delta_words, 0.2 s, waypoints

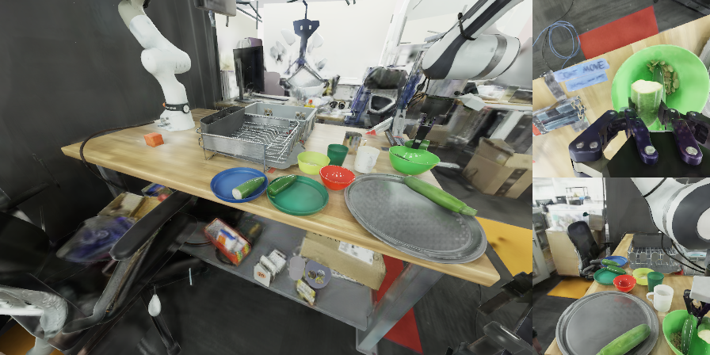R 566 260 644, 0 100 -1, -66 0 -75, 35. Camera 359, 1 54 84, 100 -2 0

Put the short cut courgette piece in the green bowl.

R right 4 down 33 near 3 tipaway 0 close 35
